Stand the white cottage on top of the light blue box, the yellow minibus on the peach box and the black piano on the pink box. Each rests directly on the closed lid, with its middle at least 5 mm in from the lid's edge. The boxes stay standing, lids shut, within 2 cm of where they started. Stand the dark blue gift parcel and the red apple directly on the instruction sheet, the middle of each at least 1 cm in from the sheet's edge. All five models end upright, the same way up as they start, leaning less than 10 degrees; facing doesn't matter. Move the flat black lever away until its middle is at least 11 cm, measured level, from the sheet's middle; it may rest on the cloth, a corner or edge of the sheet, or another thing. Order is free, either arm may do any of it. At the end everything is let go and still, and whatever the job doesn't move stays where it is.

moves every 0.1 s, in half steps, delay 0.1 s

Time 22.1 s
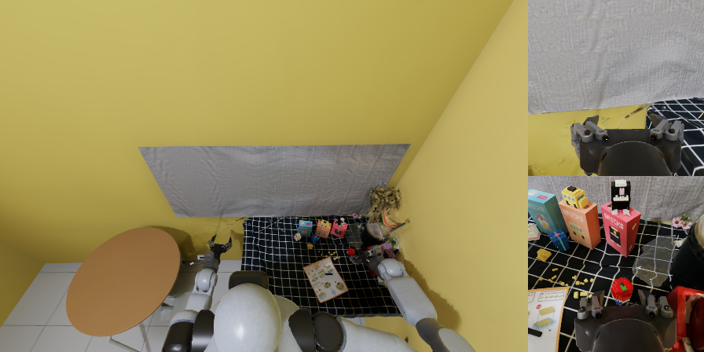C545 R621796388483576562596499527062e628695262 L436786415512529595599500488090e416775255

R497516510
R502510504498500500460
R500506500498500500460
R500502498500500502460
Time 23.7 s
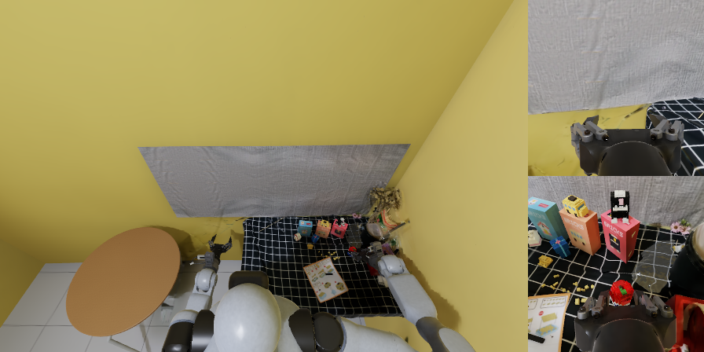C545 R621790389483577562596500527042e628695261 L436786415512529595599500488090e416775255

R500496502
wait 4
R481500491
R461502482
R426502467498496500490
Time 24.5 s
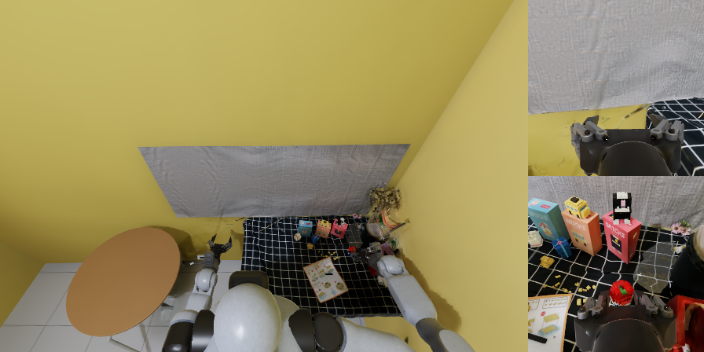C545 R618790388483576562596499527042e627696259 L436786415512529595599500488090e416775255

R401504456
R381504449500492502490
R373506444500492502490
R373506442498492502490
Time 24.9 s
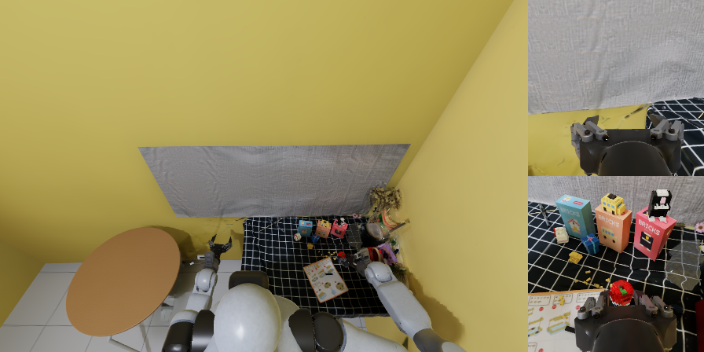C545 R600790381482577562596499529042e626696253 L436786415512529595599500488090e416775255

R369506442498492502490
R381508447498492502490e498486494
R391510449498494502490e502486504
R420514461
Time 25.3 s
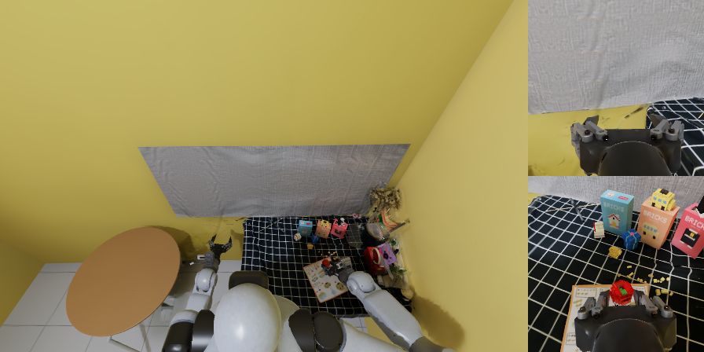C545 R575791370480577561594498533042e625694250 L436786415512529595599500488090e416775255

R436516468498496504490
R461520480
R477524487
R489524491
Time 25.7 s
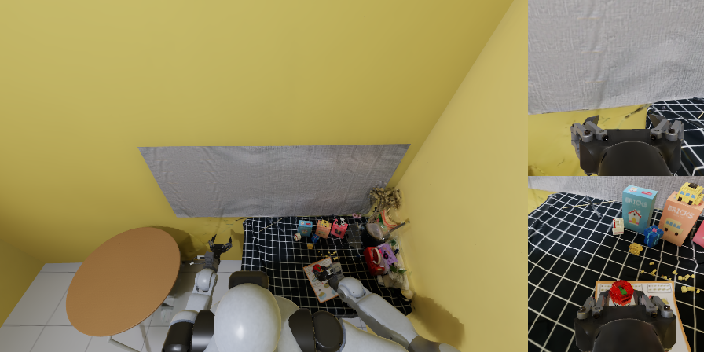C545 R566794366478577560594500535042e625694252 L436786415512529595599500488090e416775255

R496520494
R502514496500500498518
R502508496500500498518
R500506496498500500516
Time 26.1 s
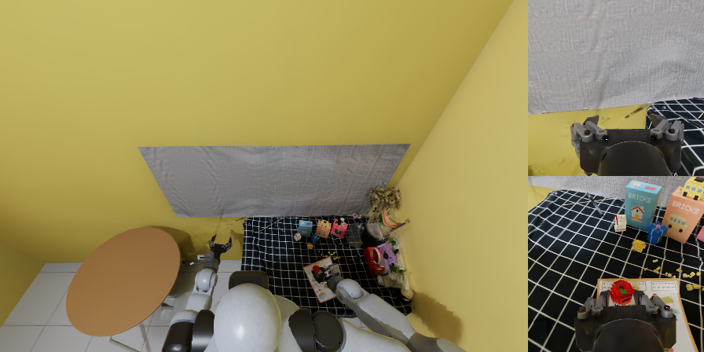C545 R566796365478576561594500535053e626693255 L436786415512529595599500488090e416775255

R500504496498500500505
R500504498
hold
Re498506496
Re498506494
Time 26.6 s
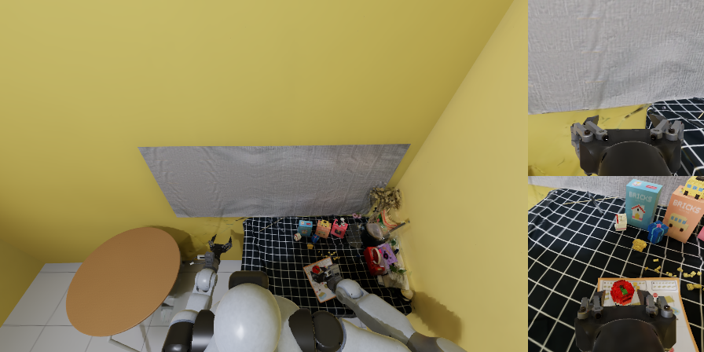C545 R566797365478577560594500535058e626694255 L436786415512529595599500488090e416775255

hold
hold
hold
R498482502
R498466506
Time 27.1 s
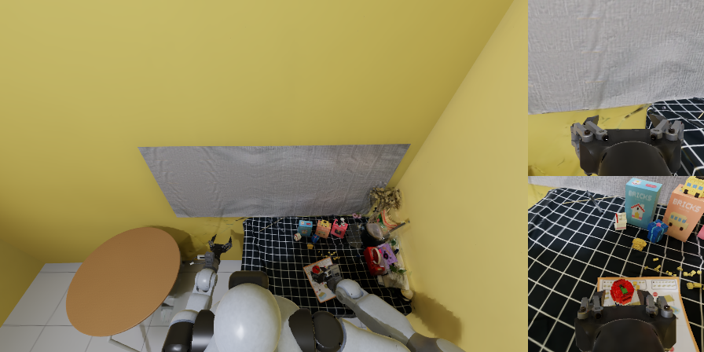C545 R566796365478578559594500535058e626694255 L436786415512529595599500488090e416775255

R486458539502498502500
R478464565502496502500
R472474598502492498492
R469482614502490498492
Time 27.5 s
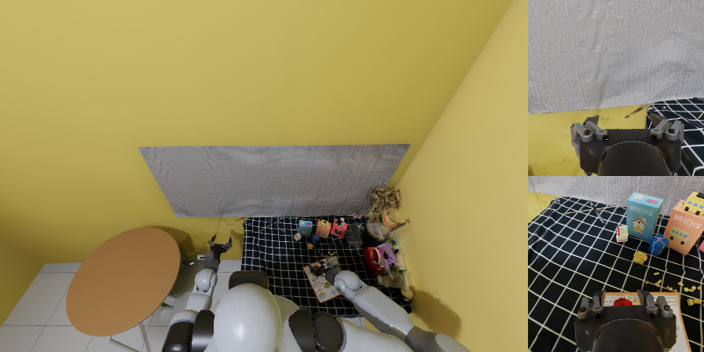C545 R563790373476577559593501537057e627695262 L436786415512529595599500488090e416775255

R466488624502488498494
R472494623502490498500
R475498609502492498500
R480500593502494498500
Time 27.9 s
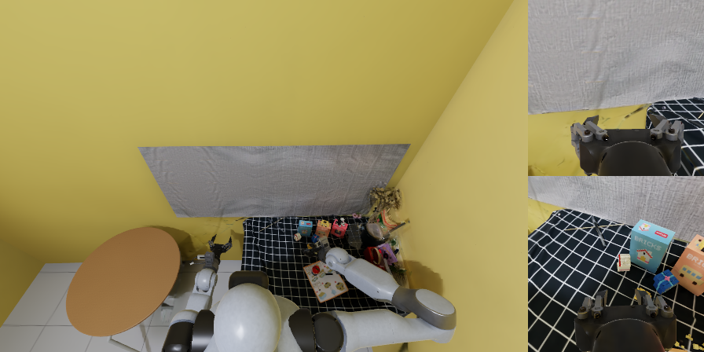C545 R554789399471577557589500545051e628692292 L436786415512529595599500488090e416775255

R486508563
R489516543
R497514518
R502506504
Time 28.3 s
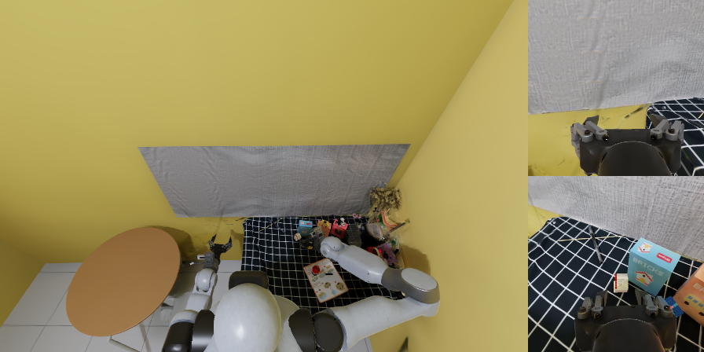C545 R552790409471577557589500546051e626691304 L436786415512529595599500488090e416775255

hold
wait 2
R495516514500500500493
R486532529500498500493
R484544531498498500495
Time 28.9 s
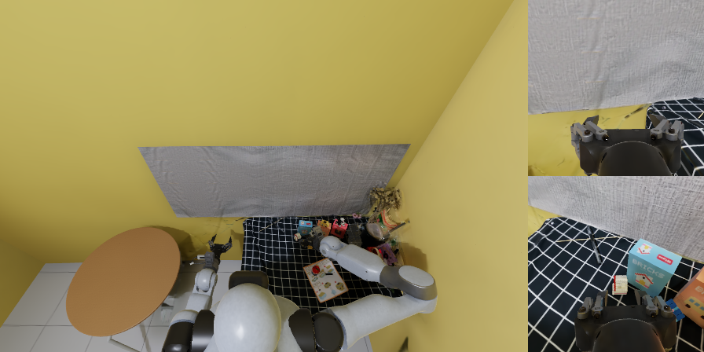C545 R550793412470576558589499547045e625691309 L436786415512529595599500488090e416775255

R488544529
R491534521
R493524514
R498510506500500500460
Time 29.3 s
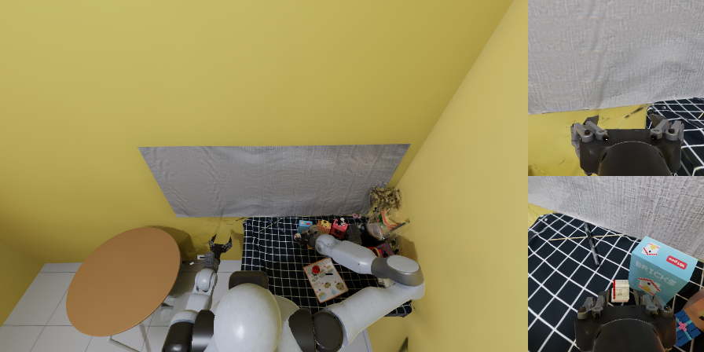C545 R548799416470577557588500547044e622692316 L436786415512529595599500488090e416775255

R498504502500500500460
R498500500500500500468
R498502500500500500474
R498502500500500500474
